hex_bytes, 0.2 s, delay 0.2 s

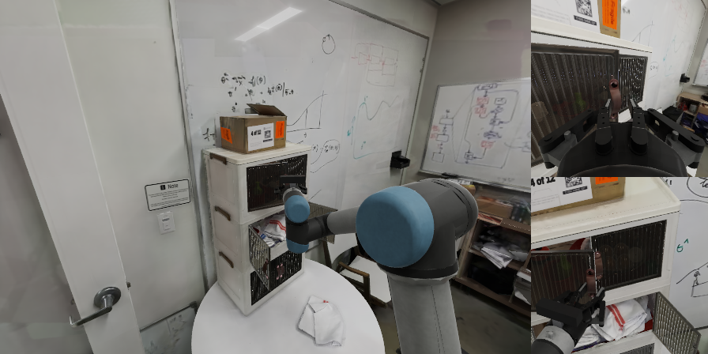R 99 326 874, 1 10 100, 100 -1 -1, 34. Camera 1009, 0 31 95, 100 1 0

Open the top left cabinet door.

7F281E76C7CB7F680E9A8
